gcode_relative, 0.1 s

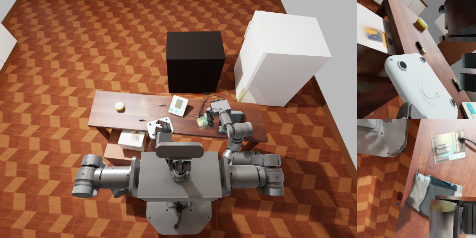R 396 -231 219, -25 0 -97, -85 47 22, 122, tips -60 -29 152, -101 -167 147, -77 -189 143, -6 -90 64. L 365 120 62, 49 33 -80, 78 25 58, 70, tips -59 74 135, -72 151 129, -50 179 130, -11 105 32. Camera -151 7 1247, 46 -1 -89, -1 -100 0

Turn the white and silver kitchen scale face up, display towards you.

T1 G91 G1 X0.0 Y0.0 Z0.0 A0.0 B0.0 C0.0 S124.0
T2 G91 G1 X-0.4 Y-1.3 Z-5.6 A-0.2 B-0.1 C-0.2 S71.6
